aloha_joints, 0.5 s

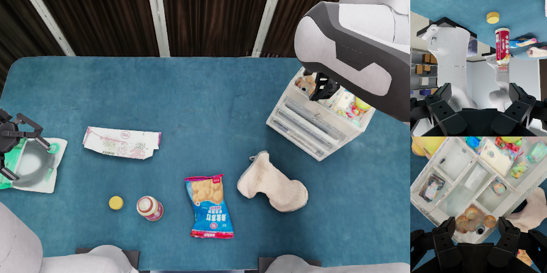R joints 18 -10 -17 -135 -4 123 41, 470 -252 257, -4 0 -100, -99 -12 4, 63. L joints 7 22 37 -122 -18 68 -44, 244 401 212, -54 -77 -34, 82 -57 -1, 85. Camera 93 8 854, 35 -1 -94, 5 -100 3
[0.123, 0.384, 0.647, -2.125, -0.307, 1.181, -0.764, 1.00, 0.309, -0.168, -0.302, -2.351, -0.066, 2.153, 0.718, 0.75]

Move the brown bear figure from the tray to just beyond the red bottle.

[0.123, 0.384, 0.647, -2.125, -0.307, 1.181, -0.764, 1.00, 0.306, -0.171, -0.300, -2.344, -0.066, 2.138, 0.717, 0.40]
